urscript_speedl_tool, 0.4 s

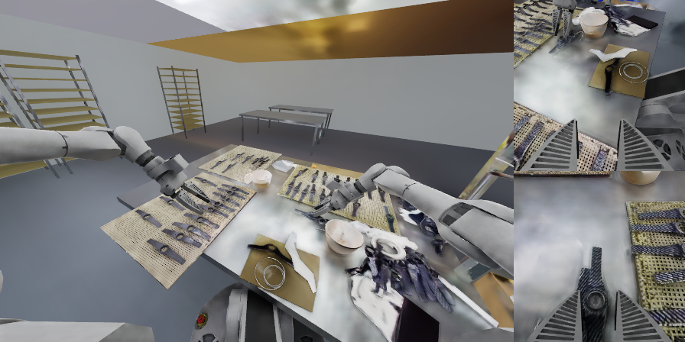R 326 575 611, -50 83 27, 47 -1 88, 46. L -198 420 465, 67 74 -6, -9 0 -100, 57. Base. Camera 613, 1 49 87, 100 -3 0

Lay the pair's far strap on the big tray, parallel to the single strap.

speedl(in_tool([-0.020, -0.008, 0.029, 0.02, -0.03, 0.00]), a=5) # right
rq_move(207) # right
speedl(in_tool([0.001, 0.000, 0.000, 0.00, 0.00, 0.00]), a=5) # left
rq_move(133) # left
set_base([0.000, 0.000, 0.000])
